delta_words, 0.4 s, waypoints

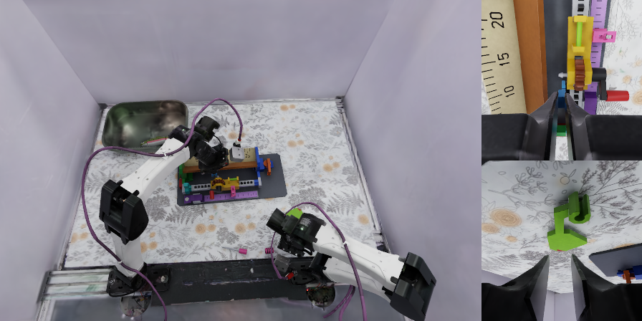R 192 899 226, 6 98 17, -92 -1 39, 27. L -85 831 417, 44 90 6, 10 1 -99, 7. Camera 966, 1 88 48, 100 -1 0

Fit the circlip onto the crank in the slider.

R right 0 open 1 L right 10 down 1 away 1 tipnear 1 tipright 4 close 7
